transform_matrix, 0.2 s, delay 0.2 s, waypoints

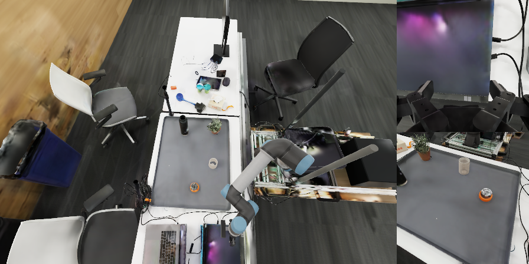R 308 604 156, 0 18 -98, 0 -98 -18, 85. Camera 519 569 1502, 3 -45 -89, -100 -7 0
matrix: 1.000 0.001 0.004 0.308 0.001 -0.983 0.183 0.604 0.004 -0.183 -0.983 0.156; gripper: 0.085

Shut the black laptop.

matrix: 1.000 -0.001 -0.001 0.307 -0.001 -0.984 0.176 0.604 -0.001 -0.176 -0.984 0.154
